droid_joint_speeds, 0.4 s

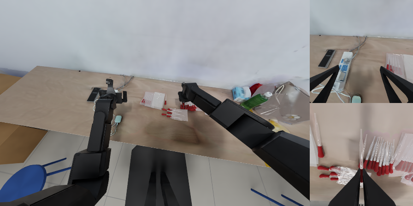R joints -33 22 52 -72 -44 -32 79, 564 -185 66, 2 -2 -100, 5 -100 2, 5. L joints -2 -10 2 105 2 0 -47, 552 274 197, 84 9 -54, 3 -99 -13, 99. Torso joints 16. Base. Camera 219 25 643, 50 1 -87, 1 -100 -1

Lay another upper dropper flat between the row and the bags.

[-0.10, -0.61, -0.01, 0.47, 0.12, -0.49, -0.24, 0.98, 0.00, 0.00, 0.00, 0.00, 0.00, 0.00, 0.00, 0.01, 0.000, 0.000, 0.000, 0.000]
